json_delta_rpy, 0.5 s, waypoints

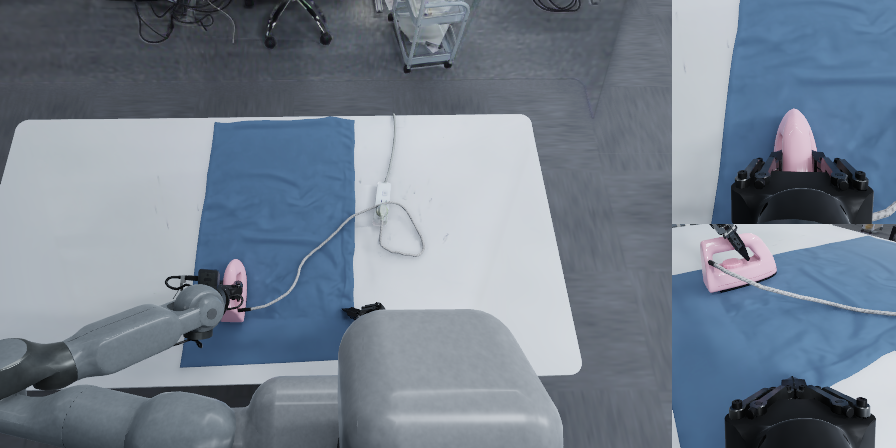R 304 -3 8, 39 68 -61, 87 -50 0, 0. L 368 291 62, 47 -2 -88, -5 -100 0, 33. Camera 31 48 1287, 38 -2 -93, -1 -100 2

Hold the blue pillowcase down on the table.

{"right": {"position": {"x": 0.0, "y": 0.0, "z": 0.1}}, "left": {"position": {"x": 4.5, "y": 17.2, "z": 2.1}, "rotation": {"roll": -0.2, "pitch": -0.5, "yaw": 0.4}, "grip": 0.00}}
